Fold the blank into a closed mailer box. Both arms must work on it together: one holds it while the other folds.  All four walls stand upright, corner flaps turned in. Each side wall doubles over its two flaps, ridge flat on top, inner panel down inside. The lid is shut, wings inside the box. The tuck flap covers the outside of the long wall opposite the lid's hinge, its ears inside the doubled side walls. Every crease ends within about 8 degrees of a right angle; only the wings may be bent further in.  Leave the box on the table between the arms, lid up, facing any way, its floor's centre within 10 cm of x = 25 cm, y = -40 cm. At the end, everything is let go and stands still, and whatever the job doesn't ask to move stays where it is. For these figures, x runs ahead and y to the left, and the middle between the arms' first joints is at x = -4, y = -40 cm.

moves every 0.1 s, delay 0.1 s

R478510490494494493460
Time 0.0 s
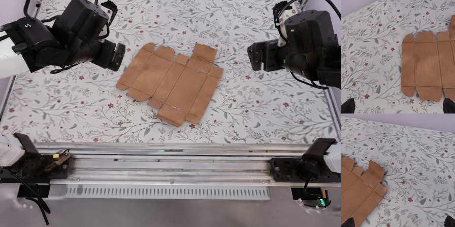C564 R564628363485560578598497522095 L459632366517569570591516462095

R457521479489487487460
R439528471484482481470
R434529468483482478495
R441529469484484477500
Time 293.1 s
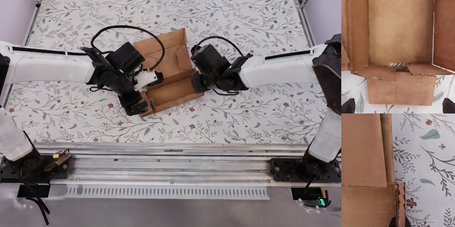C564 R525682372477581554592500539008 L477681351533593515541500409094

hold
hold
hold
hold
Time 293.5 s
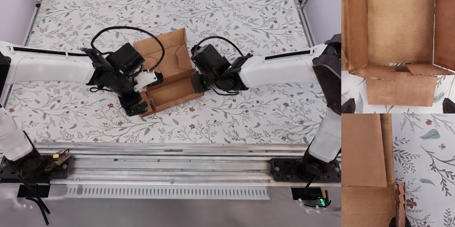C564 R525682372477581554592500539008 L477682351534593515541500409094

L502503500
L504507501
L504507501500501500500
L504508501
L505506501
L505506500
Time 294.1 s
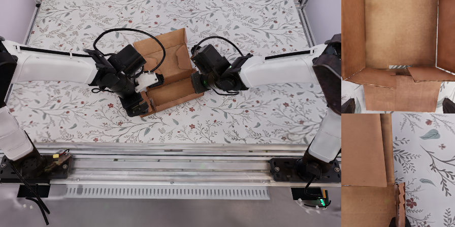C564 R525682372477581554592500539008 L477684351533593515540500409094

L504507500
L504507499
L503506499
L503506499
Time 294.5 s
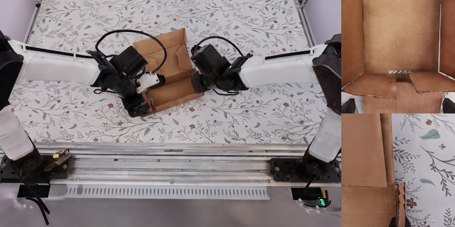C564 R525682372477581554592500539008 L478686352534593515540500408094

L502504499
L501502499
hold
hold
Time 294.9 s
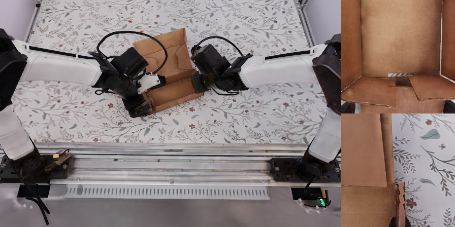C564 R525682372477581554592500539008 L479687352534593515540500408094

hold
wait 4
L500501499
L501502498
L501502499
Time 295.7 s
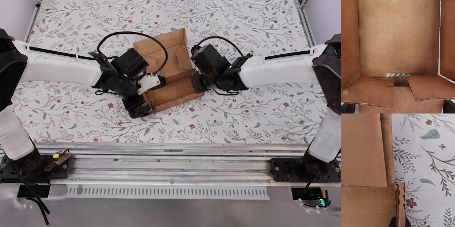C564 R525682372477581554592500539008 L479687351534593515539500408094

hold
hold
hold
hold
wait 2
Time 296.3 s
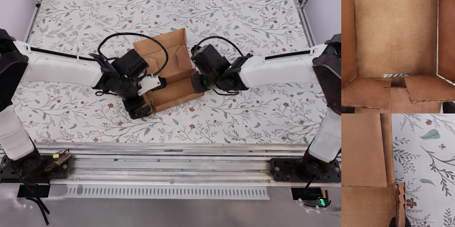C564 R525682372477581554592500539008 L479688351534593514539500408094

hold
hold
L500500501500499500486
L500499501500500500486
L500499501500500500490
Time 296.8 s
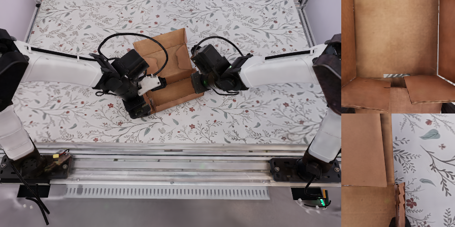C564 R525682372477581554592500539008 L479688351534593514539500408086

hold
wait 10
L501499500500500500490
L501499500500500500490
L501500500500500500492
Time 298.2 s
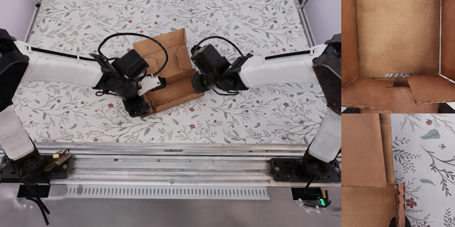C564 R525682372477581554592500539008 L479688351533593514540500408079

L500500500500500500492
L500500500500500500492
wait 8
L500498500502500495490
L500497500504500491490
L500494500506500486490
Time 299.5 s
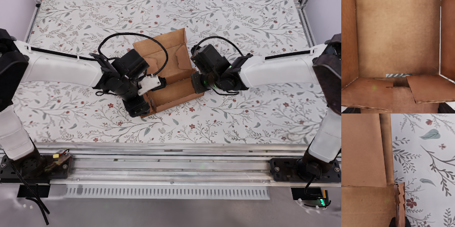C564 R525682372477581554592500539008 L479688351534593515540500408079

L501491499507500482490
L500488499508500480490
L501486499508501479490
L502483500508501479490
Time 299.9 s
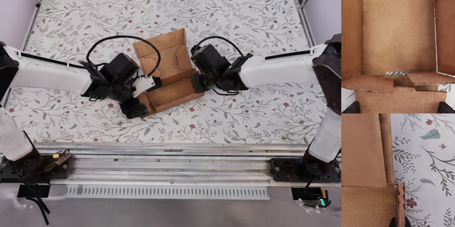C564 R525682372477581554592500539008 L478687350546586520540500408079

L505480501508501479490
L506478501508501480490
L507477502507501482490
L510475503505501486490
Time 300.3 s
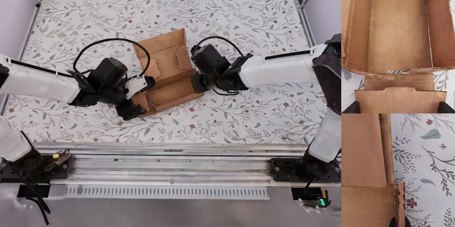C564 R525682372477581554592500539008 L478685350558577525540500408079

L512474504504501489490
L515474504502501493490
L516474505501501496490
L519473506500500499490
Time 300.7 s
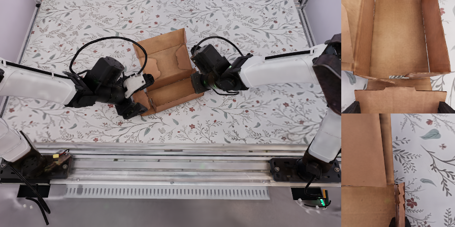C564 R525682372477581554592500539008 L479681351562574527539500408079

L517477506499500501490
L515485504498499505490
L512493503497499508490
L511500502496498510490
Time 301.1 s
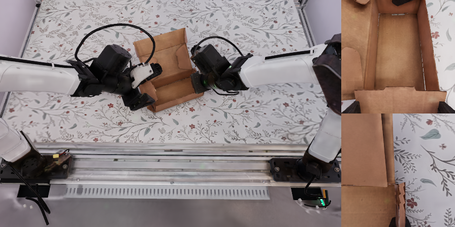C564 R525682372477581554592500539008 L486674354563574526538500408079

L509503501496498511490
L505503500496499509490
L504503499497499507490
L504503499497499506490
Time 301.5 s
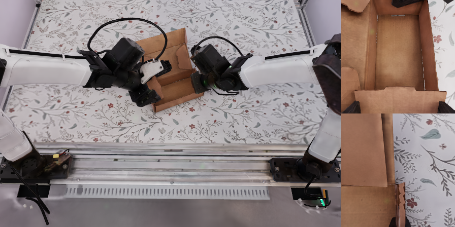C564 R525682372477581554592500539008 L490673356556579524539500408079

L505502500498499506490
L506502501498499505490
L506502500498499504490
L505501500499499503490
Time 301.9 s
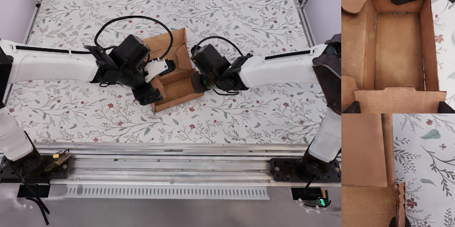C564 R525682372477581554592500539008 L491674357552583521539500408079

L504501499
L503500499
L502500499
L502499499
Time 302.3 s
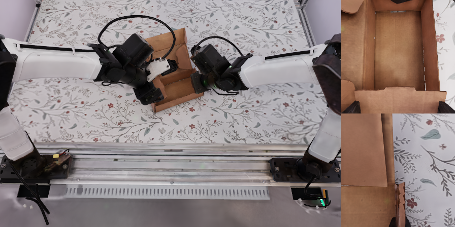C564 R525682372477581554592500539008 L492674357550584521539500408079

L502499499
L502499499
L502499499
hold
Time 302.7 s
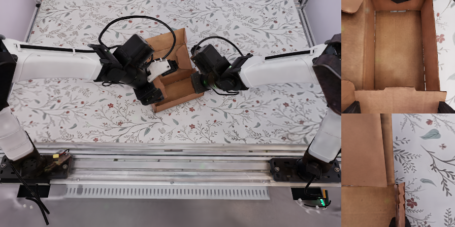C564 R525682372477581554592500539008 L492674357549584521539500408079

hold
hold
hold
L501499501500500499514
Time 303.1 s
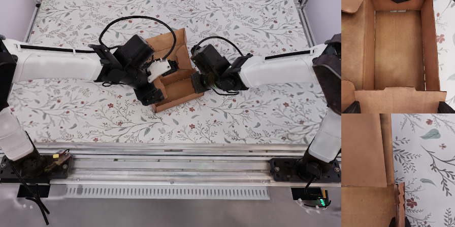C564 R525682372477581554592500539008 L492674356549584521540500408079

L501499501500500499511
L501499500500500499508
hold
hold
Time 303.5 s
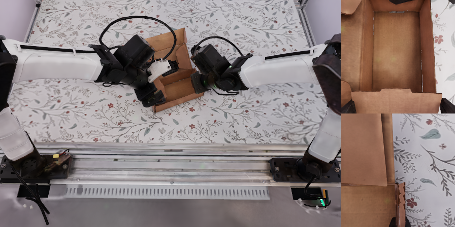C564 R525682372477581554592500539008 L492674356550584521540500408089

hold
L500494502
L500488501
L500479501
L498473500
L496467499
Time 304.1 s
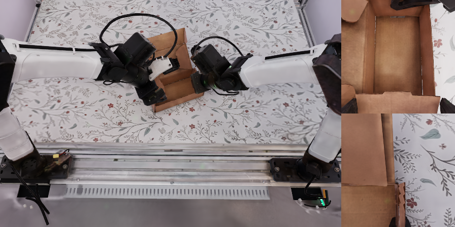C564 R525682372477581554592500539008 L493672357550584522540500408089

L494463497
L491468496499487500500
L488476495497474501500
L485486495495463502500
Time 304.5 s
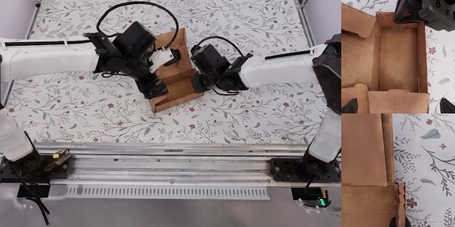C564 R525682372477581554592500539008 L494663357551583524543499410089

L484491496494456502500
L483490500495452502500
L481488503496450501500
L480487504497449501500
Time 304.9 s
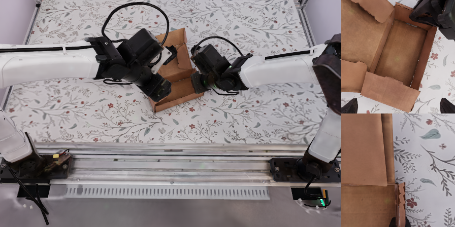C564 R525682372477581554592500539008 L493661354540585533572494430089

L478491504496448502500
L476497503495448504500
L475502502494448505500
L473509500494448507500
